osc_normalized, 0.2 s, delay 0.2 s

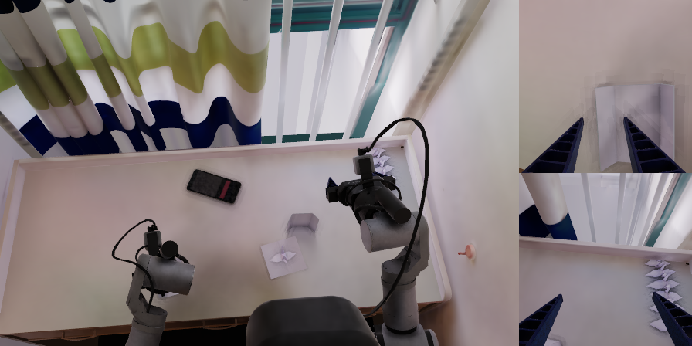R 535 -227 192, 80 11 -59, 13 -99 1, 103. L 355 300 24, 28 25 -93, 17 -96 -20, 49. Camera 41 34 1228, 45 -2 -89, -7 -100 -1

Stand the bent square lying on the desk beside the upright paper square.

[0.000, 0.000, 0.000, 0.000, 0.000, 0.000, -1.00, 0.030, 0.009, -0.010, -0.066, 0.054, 0.004, 0.07]
